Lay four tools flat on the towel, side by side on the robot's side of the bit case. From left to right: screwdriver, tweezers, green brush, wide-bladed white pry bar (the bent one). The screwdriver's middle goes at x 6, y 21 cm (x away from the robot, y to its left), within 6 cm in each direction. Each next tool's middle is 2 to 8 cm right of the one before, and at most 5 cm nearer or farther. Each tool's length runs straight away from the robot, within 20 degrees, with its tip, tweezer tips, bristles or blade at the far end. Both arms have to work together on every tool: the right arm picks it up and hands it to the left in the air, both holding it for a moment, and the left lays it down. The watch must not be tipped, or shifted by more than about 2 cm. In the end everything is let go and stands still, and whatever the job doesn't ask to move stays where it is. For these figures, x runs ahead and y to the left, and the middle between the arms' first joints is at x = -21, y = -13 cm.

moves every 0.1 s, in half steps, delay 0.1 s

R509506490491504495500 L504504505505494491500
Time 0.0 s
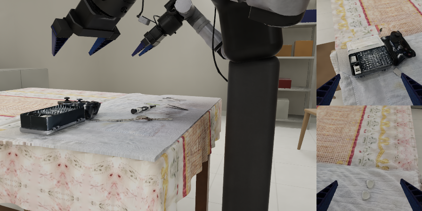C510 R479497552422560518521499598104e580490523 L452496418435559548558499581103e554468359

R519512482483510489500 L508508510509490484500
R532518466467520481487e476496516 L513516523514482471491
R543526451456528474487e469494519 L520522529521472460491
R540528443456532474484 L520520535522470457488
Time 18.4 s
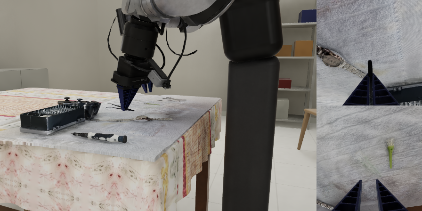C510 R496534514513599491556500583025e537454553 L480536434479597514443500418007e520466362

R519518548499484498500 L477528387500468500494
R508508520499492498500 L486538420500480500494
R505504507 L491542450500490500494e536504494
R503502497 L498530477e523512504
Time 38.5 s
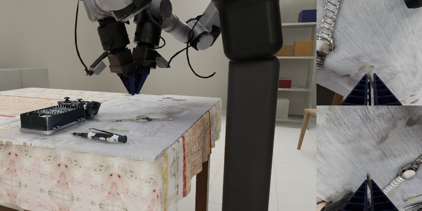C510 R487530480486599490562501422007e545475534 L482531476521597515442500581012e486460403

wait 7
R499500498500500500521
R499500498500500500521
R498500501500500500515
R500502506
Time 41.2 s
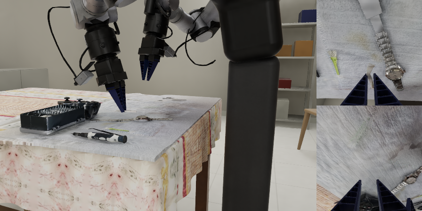C510 R494521498486599490562500422027e550464556 L480539441524597493529500596012e485455390

Re490478513 L498542467500508500490
Re489474515 L500530483
L499518492
L497508499500500500514
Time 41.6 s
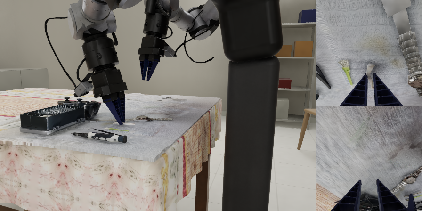C510 R494520498486599490563501422027e549462557 L479545434524597490536500593012e487456388

L501504502500500500514
L501500502500500500511
hold
hold
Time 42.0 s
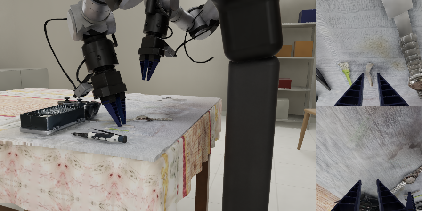C510 R494520498486599489563500422027e549461557 L479546434524597490536500593024e487456388

hold
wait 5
L500490500
L500478500
L495452493
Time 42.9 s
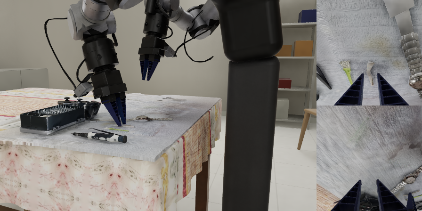C510 R494520498486599489563500422027e549461558 L479545434524596490536501593024e487455387

L491432488
L482420471
L479416457
L481434462
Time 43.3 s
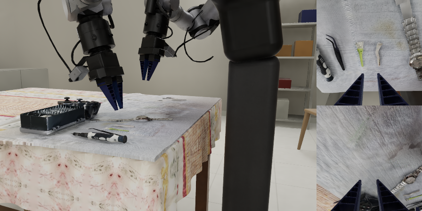C510 R494520498486599489563500422027e549461558 L477531428525596490536501593024e486449382

L487456477
L496478491e496472489
L497490499e496480495
hold
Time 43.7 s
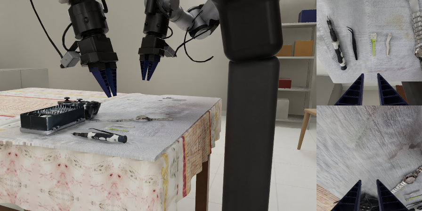C510 R494520498486599489563500422027e549461558 L475524423524597490536501593024e486442377

hold
hold
hold
hold
hold
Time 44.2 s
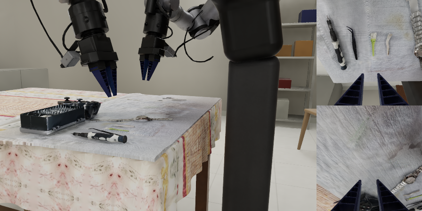C510 R494520498486599489563500422027e549461558 L475524423524597490536501593024e485441377

hold
hold
hold
hold
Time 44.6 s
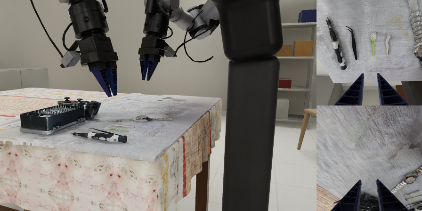C510 R494520498486599489563500422027e549461558 L475524424524597490536500593024e485441377

hold
hold
hold
hold
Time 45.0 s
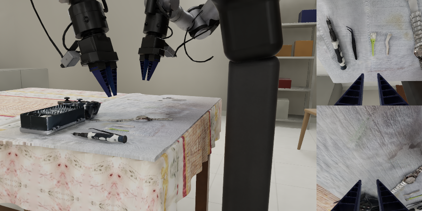C510 R494520498486599489563500422027e549461558 L475524424524597490536500593024e485441377

hold
hold
hold
hold
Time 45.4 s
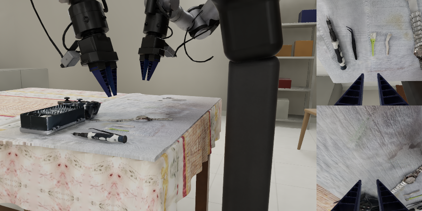C510 R494520498486599489563500422027e549461558 L475524424524597490536500593024e485441377

done
